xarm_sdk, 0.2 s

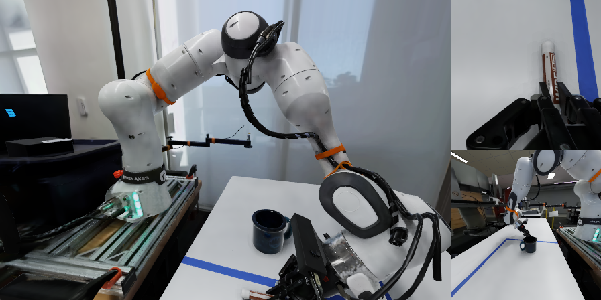R 391 -168 16, -67 4 -74, 6 100 0, 17. Camera 335 -485 452, -16 95 -27, 99 16 0
arm.set_servo_cartesian([390.8, -167.5, 15.7, 179.8, -42.0, 176.8])
arm.set_gripper_position(164)

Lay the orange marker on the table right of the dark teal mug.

arm.set_servo_cartesian([388.9, -166.6, 16.8, 179.8, -42.2, 176.7])
arm.set_gripper_position(41)
